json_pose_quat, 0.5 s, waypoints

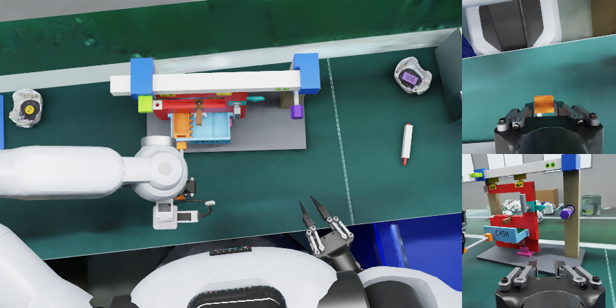R 189 -174 138, 91 35 -23, 35 -94 -6, 26. L 243 100 107, -2 0 -100, 9 100 0, 31. Camera 120 -3 1273, 17 -2 -99, -11 -99 0
{"right": {"position": [0.189, -0.174, 0.138], "rotation": [0.131, -0.775, -0.121, -0.606], "gripper": 0.026}, "left": {"position": [0.243, 0.100, 0.107], "rotation": [0.012, -0.047, -0.999, 0.000], "gripper": 0.031}}

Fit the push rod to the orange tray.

{"right": {"position": [0.189, -0.174, 0.137], "rotation": [0.130, -0.775, -0.121, -0.606], "gripper": 0.027}, "left": {"position": [0.257, 0.100, 0.107], "rotation": [0.012, -0.045, -0.999, -0.001], "gripper": 0.000}}
